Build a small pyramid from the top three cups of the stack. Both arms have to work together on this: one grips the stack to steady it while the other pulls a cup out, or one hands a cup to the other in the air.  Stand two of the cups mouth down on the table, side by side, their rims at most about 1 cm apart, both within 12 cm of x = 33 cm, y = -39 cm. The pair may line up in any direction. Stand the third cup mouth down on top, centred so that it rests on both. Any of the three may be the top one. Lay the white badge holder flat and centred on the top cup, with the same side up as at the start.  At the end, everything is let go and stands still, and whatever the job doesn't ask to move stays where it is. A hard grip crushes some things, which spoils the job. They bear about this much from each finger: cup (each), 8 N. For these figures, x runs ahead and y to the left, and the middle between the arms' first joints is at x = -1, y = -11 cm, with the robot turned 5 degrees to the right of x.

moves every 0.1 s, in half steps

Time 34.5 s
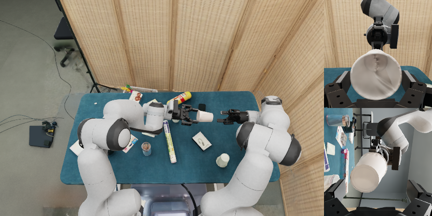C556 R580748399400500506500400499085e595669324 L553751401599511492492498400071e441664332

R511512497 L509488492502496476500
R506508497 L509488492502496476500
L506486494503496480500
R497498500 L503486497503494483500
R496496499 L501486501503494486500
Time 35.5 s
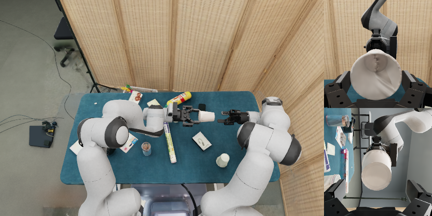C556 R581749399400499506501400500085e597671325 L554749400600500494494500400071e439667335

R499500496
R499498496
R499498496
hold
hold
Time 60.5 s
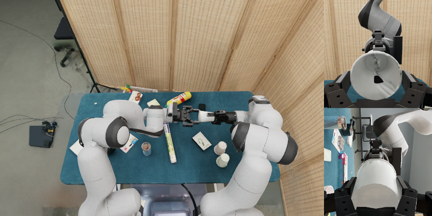C556 R563749399400500504500400502054e589665322 L554749400600500494494500400071e440667335

R479498512504506501500
R476498512
R477498511
R476496510
R476496510
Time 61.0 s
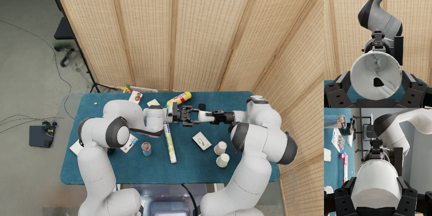C556 R560749399400501504499400502054e588664322 L554749400600500494494500400071e440667335

R479496510
R479496510
R477496508 L501498496
R479496510 L501498496
R480496508 L503498494
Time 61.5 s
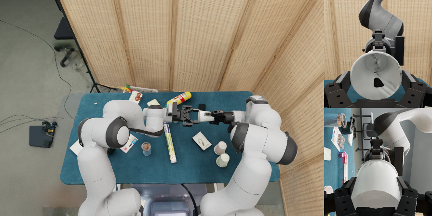C556 R559749399400501505499400501054e588664321 L554749401600500494494500400071e440667335

R480496508 L503498494
R480496508 L503500494
R480496508 L503500494
R482496507 L503500494
R483496505 L504500493
R487496504 L507500490
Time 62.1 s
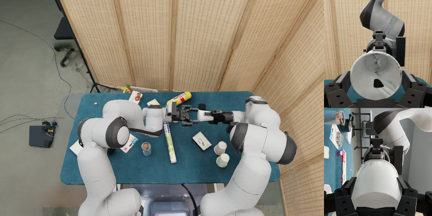C556 R558749400400500507500400500054e587664322 L553749401600500495495500400071e440666335

R489496503 L509500489
R489496503 L509500489
R489496503 L509500489
R489496503 L509500489
R489496503 L509500489
R489498503 L509500489
R489498503 L509500489
R489498503 L509500489
R489498503 L509500489
R489498503 L509500489
R493498501 L506500494499502499514
R497500500 L503500497499502499514
L503500497499502499513
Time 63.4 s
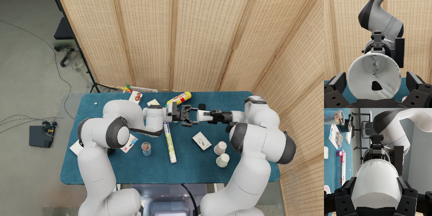C556 R557749400400500506500400500054e587664322 L554749401600500494494500400084e440666335

R506500500 L497502503
R514500500 L493502507
R520500500 L490502510
R525500500 L484502510
R525500500 L479502510
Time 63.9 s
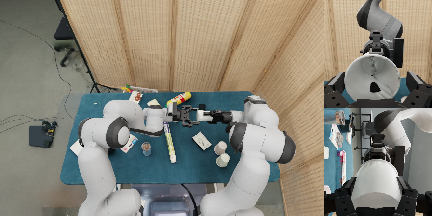C556 R557749400400500507500400500054e586664322 L554749400600500493493500400085e440666335

R535498499 L465502509
R545496498 L455500508
R551496495499496501500 L448500504
R554496492499494499500 L445502501500500503500
R545500486499492490500 L446502497501500510500
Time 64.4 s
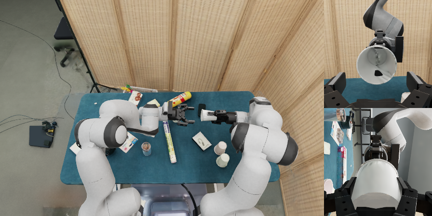C556 R564748400401501510499400499054e588663321 L546749403600500494494500400085e437666334

R536506479497490483500 L448502492504502518500
R530506468498488472500 L442498492507502530500
R529506461496490462500 L435498491507504538500
R530504454496490450500 L422500492509504550500
R529502447495492443500 L414502495511502554500
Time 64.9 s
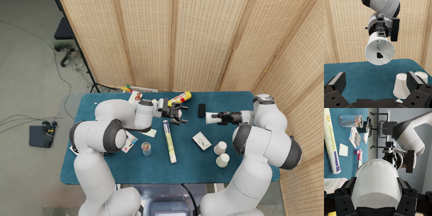C556 R571750396402519507481402498054e587659315 L536750403598519489489502401085e438660327

R526500441495494441500 L408502495512502558500
R523500438492496441500 L407504493513502557500
R525500437492496441500 L410506493513502557500
R526502435492496441500 L410508493513502557500
R529502438492496441500 L412510493513504557500
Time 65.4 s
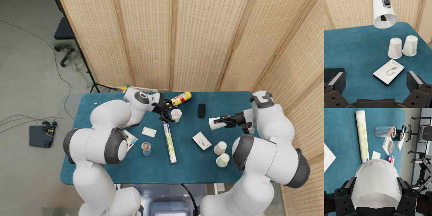C556 R576750387415553505447415498054e580648299 L518750404584554488483504401085e441651314

R530504440492498441500 L414510495512504555500
R532502441492498441500 L417520495513504554500
R533502442495498441500 L418528496513504554500
R533500445495498443500 L421546496514504551500
R530500448496500445500 L427560496512504550500
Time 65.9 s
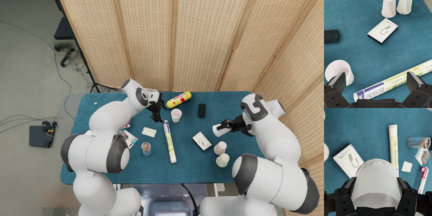C556 R582751377439579502421439498054e575643281 L501754405558581490478504403085e444648307

R523500461496500456500 L445554495511504537500
R522500465498500458500 L451562495509504533500
R526502466498500458500 L449570497508504531500
R529504469498500458500 L448576498508504534500
R530510468498500458500 L449584499508504534500
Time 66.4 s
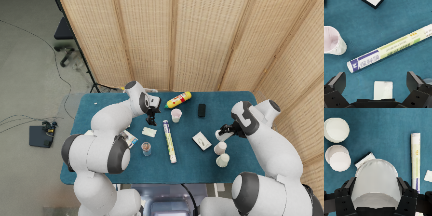C556 R585752370459591501409460497054e572642269 L489764404536593493474503403085e444648307

R530516468496502456500 L452590502507504533500
R533520468498502455500 L453596504508506531500
R534532469499502456500 L458602505507506530500
R536542471499502459500 L459604507505506528500
R536546471499502462500 L463600505505504526500
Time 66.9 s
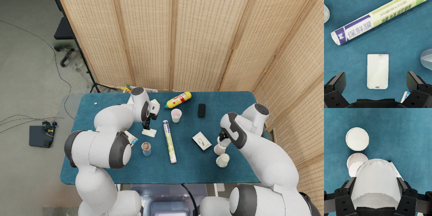C556 R588759365482598500402482497054e569642264 L478779404514599497471501404085e445650312

R534558475500502466500 L470602507505504523500
R530560482499502470500 L477598505504504518500
R528558486500502475500 L484592504503504514500
R527542496500502480500 L494570503501502507500
R524538505499502484500 L500562503501502504500
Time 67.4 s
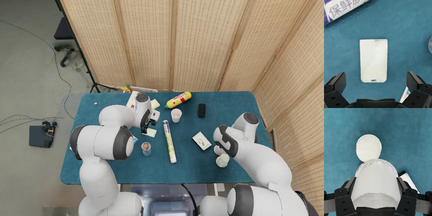C556 R590769360494600501400494497054e567642264 L472792404502600499469499405085e445654320

R524536510499502487500 L503556506
R524534513497502489500 L503552506
R522534514497500489500 L506550506501502501500
R521530513497500489500 L506548506
R520522514497502491500 L508538506
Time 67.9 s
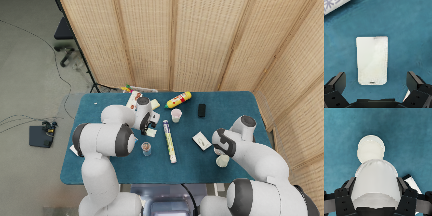C556 R590774359496600501400496496054e568641268 L471798404500600499469499405085e446656323

R520520514497502491500 L510536504
R520518514497502491500 L510536507
R520520514499502493500 L510538507
R520520514499502493500 L510540507
R517516514499502493500 L510536507
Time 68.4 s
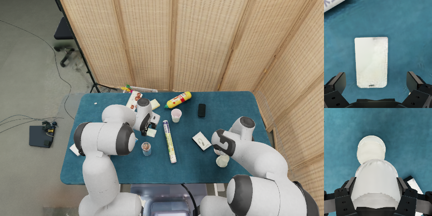C556 R591777359496600501400496497054e569641270 L471800404499600499469499405085e446657324

R517512514499502493500 L510532507
R517508514499500493500 L508526509
R517506514499500493500 L510524510
R517506514499500493500 L510522510
R517506514499500493500 L510522510
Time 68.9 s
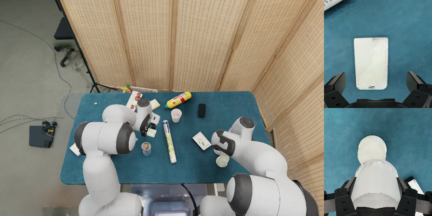C556 R591778359497600501400497496054e569641271 L471802404500600500469499405085e446658326

R514506514499502493500 L508520509
R511504514 L507516507
R507500513 L504510504
R504498510
R503498506
